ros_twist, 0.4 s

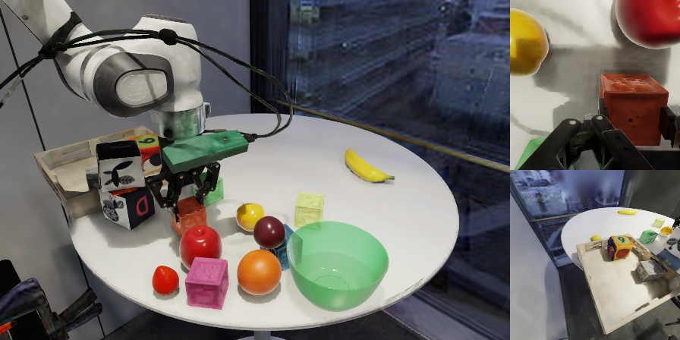R 473 2 50, -1 0 -100, -99 16 1, 48. Camera 185 -490 448, 60 64 -48, 72 -69 0

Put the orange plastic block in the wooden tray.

twist: {linear: {x: 0.000, y: 0.001, z: 0.250}, angular: {x: 0.00, y: 0.00, z: 0.00}}
gripper: {position: 0.008}
